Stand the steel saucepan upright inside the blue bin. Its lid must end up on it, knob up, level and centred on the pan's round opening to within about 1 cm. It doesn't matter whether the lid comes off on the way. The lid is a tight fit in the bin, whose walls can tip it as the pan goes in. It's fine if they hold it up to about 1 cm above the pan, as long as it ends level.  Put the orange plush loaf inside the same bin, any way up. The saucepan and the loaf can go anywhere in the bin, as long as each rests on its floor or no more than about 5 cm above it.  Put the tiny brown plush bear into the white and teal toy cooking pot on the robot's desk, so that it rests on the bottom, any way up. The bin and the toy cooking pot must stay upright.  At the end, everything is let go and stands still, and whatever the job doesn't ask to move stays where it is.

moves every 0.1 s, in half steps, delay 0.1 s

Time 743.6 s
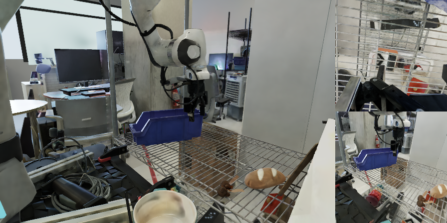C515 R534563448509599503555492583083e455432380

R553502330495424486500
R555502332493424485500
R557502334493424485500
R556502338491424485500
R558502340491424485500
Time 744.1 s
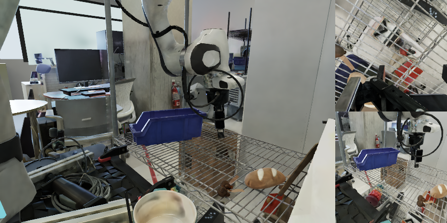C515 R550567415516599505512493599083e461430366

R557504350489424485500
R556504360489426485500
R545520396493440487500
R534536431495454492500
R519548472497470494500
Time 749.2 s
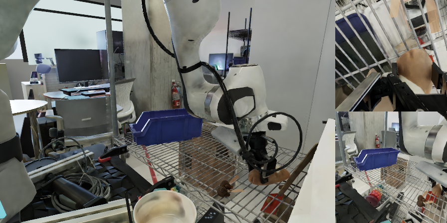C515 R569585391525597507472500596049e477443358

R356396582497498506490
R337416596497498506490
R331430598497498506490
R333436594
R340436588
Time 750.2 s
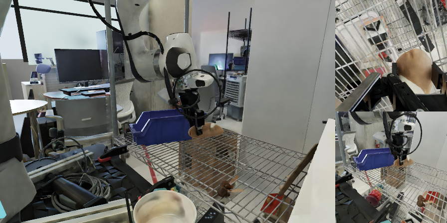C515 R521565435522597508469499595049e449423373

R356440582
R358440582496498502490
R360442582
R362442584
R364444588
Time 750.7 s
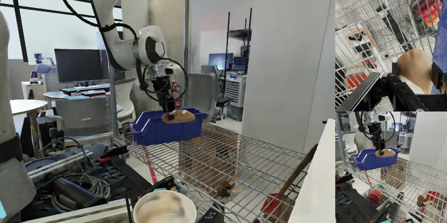C515 R496558456521598507468500595049e437419376

R367444593498498502490
R380448588
R393452579
R418474561
R440498547
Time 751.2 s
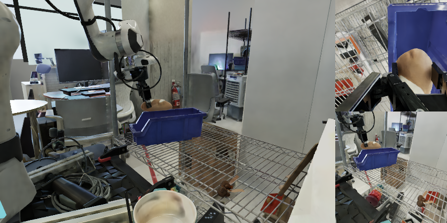C515 R473550475520598508467499594049e430419380

R470522525
R489538511
R500532502
R500518500
hold
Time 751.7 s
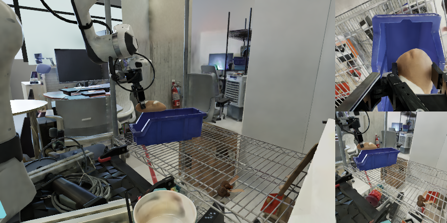C515 R470556478520598506467501595049e429421384

R500494500
R500490498
R498492498
R498492496
R498492496
R496494496
R494494495
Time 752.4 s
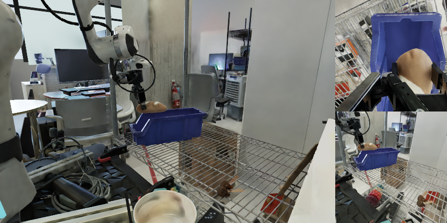C515 R471555478520598506467501595049e430421384

R494494495
R494496495
R495498493
R497500492
R497502494
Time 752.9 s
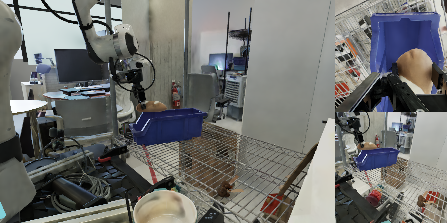C515 R470555478520598507467500594049e430421384

hold
hold
hold
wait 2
R504518504500500498490
R507536509503500494490
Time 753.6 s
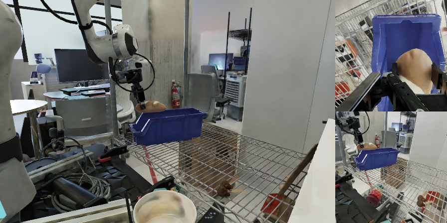C515 R470555478520598507467500594049e430421384

R507570509505500486490
R507604509506500480490
R503624508506500478490
R499630510506500478490
R501614512505500484490
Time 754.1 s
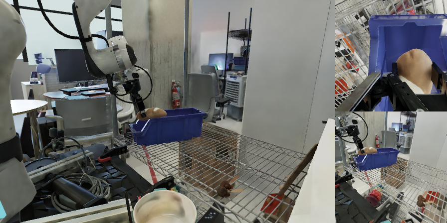C515 R470569477530595511466499594049e429426391

R505594512503502486490
R513570515501502490490
R518556520501500492490
R518536522501500494490
R518524522501498494490
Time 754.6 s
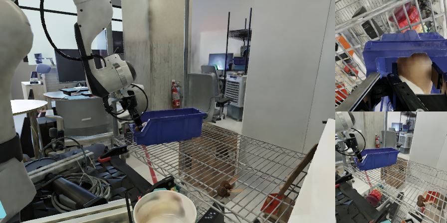C515 R468582476532594512467500594049e426433400

R518510520501498494514
R516504520501498494512
R515486515498500498512
R511468513498500504507
R507422507493500513500
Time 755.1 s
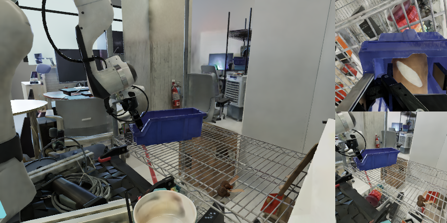C515 R468582477532594513467498594061e427433398

R504382500488498523500
R507352493488498519500
R507340485491496511500
R516376457492494505510
R522418432490492505510
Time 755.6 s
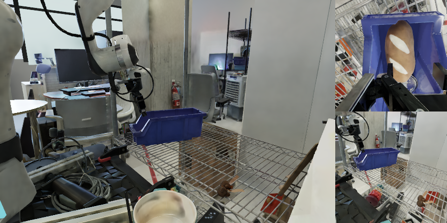C515 R471558480524596511468497595063e432424386

R547472396487490509508
R572508370487488511500
R591528353487488513500
R597534352491486513500
R597532356495486514500
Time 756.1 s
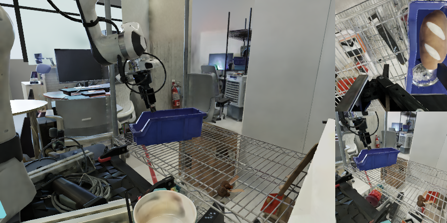C515 R486556457520598505463502593071e434417375

R594528362495484514500
R594526364497484512500
R596524368497484512500
R596526368497484512500
R598526370497484512500
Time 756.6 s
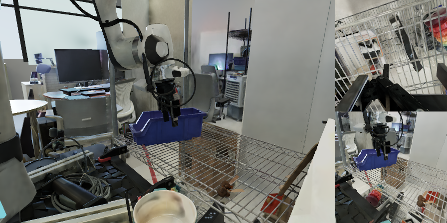C515 R506562429513599503456503590071e442417367

R600530372499484512500
R601534376499484514500
R603540377497484514500
R607542381497484514500
R608544387497484516500
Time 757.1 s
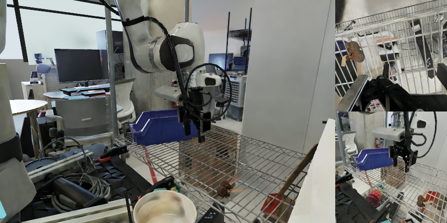C515 R525566401508600501449503586071e450419359

R608544391497486516500
R594554414499488514500
R578566435499490514500
R549572468501492512500
R531572493501494510500
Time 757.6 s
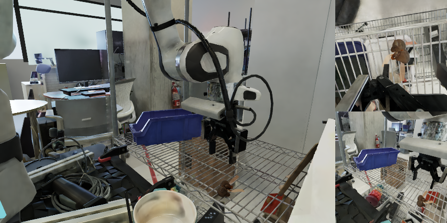C515 R539573382503600499445502583071e460424354

R519554508501496508500
R515536513502496504500
R517520512
R515512511
R515510511
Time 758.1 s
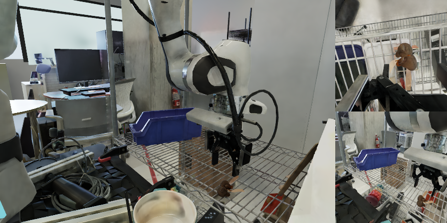C515 R540578382500600499444501583071e465429354

R515512511
R511512509
R508512505
R504508500
R502504496
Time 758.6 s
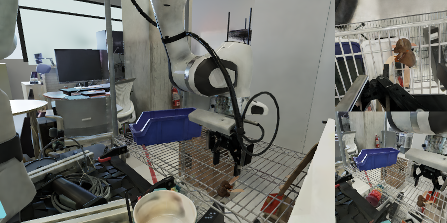C515 R542580384500600500443500582071e466430355

R500498496
R500496496
R498496498
R496496498
R496496498
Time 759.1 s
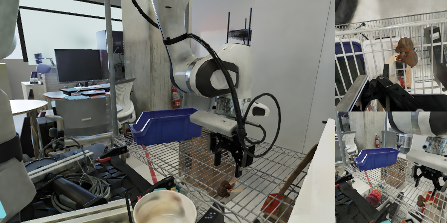C515 R542580383500600500443500582071e467430355

R496496498
R496496498
R496496498
R496496498
R496496500
R496496500
R498496500
R498496500
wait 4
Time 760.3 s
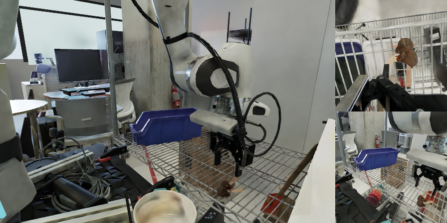C515 R542580383500600500443500582071e467431355

hold
R496520500
R496538498500502500500
R498564498500504500500
R502588498
R510592501502506498500
R514590505502508496500
R521566508502506496500
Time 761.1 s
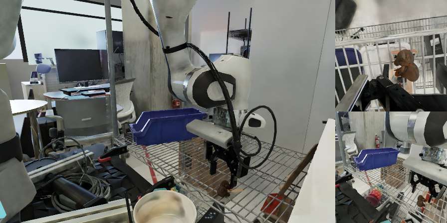C515 R538590381497600499443499582071e470434356

R525544510501506494500
R525526510501506494460
R525516510501506494460
R523514510503506494460
R521514508503506494460
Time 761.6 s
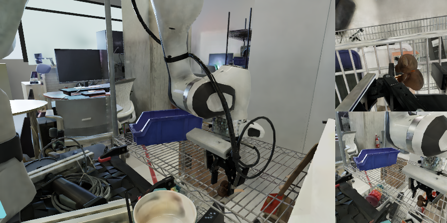C515 R539593382498600499444499583048e473438357

R516516505502504496460
R510514503500502498462
R506492503500502500469
R502468500500500500469
R494422495500500500469
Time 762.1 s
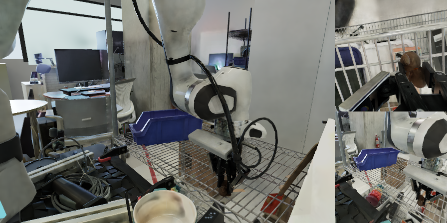C515 R542594383500600500446500584031e473437357

R487376493
R457346466
R425332441
R384360401
R354392375499496506490
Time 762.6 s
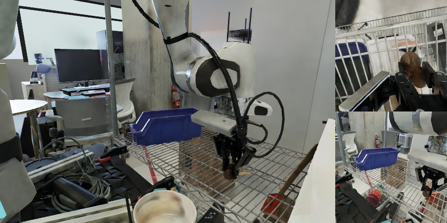C515 R542574378502600500448501585031e463427353

R336422357499494506490
R330438355499494506490
R334444359502492502490
R342446362502492500490
R358448377502492498490
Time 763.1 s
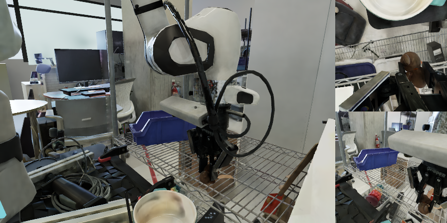C515 R518565352498600499448499585031e443413344

R373452392500494496490
R401458421500494496490
R421466443500492496490
R445474467500492496490
R461480483500492496490
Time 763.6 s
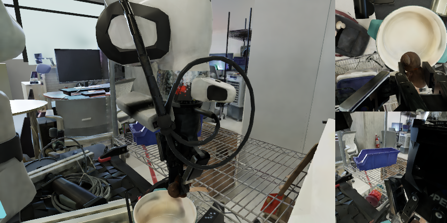C515 R503560337498600500448499586031e429408340

R473486492500492498490
R478488494500492498490
R483490492500492498490
R483490492500492498490
R485490493500494498490
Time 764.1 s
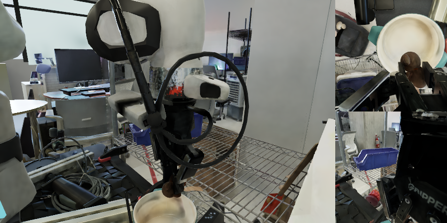C515 R501559337499600500447499585031e425407339

R488492495
R494494499
R498496502
hold
hold
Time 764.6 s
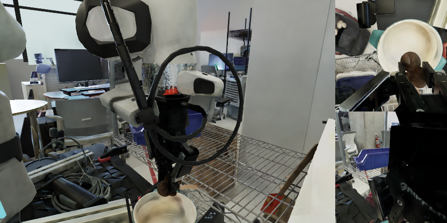C515 R499558336500600500445500584031e422407339

R502504502
R502504500
R502504500
R502504500
R502504500
R502504500
R502504500
R502504500
R504502500
